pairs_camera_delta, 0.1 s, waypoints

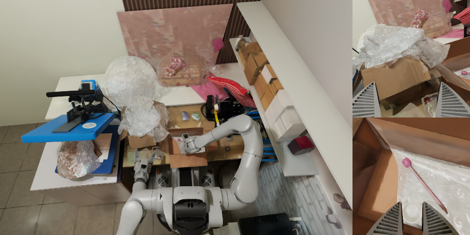R 68 245 1411, -10 25 96, 94 -28 17, 39. L -208 230 1258, -1 -57 82, 96 21 16, 118. Camera 1359, -3 -56 -83

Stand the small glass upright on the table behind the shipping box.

R: position x=+2 y=-12 z=-27 rotation rx=+0.3 ry=+0.3 rz=-0.3 grip=-5
